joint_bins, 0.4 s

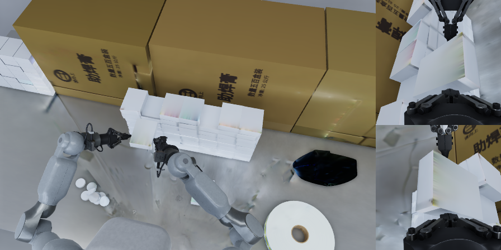R joints -11 69 -24 97 -22 -37 -49, 602 140 308, 57 58 -59, 71 2 70, 2. L joints 36 -43 -22 -93 10 -8 64, 592 249 315, 57 -63 -53, -71 -5 -70, 2. Camera 7 -169 1511, 50 12 -86, 22 -98 -1

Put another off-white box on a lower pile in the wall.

149 134 129 125 116 126 114 8 113 124 125 131 125 128 126 7
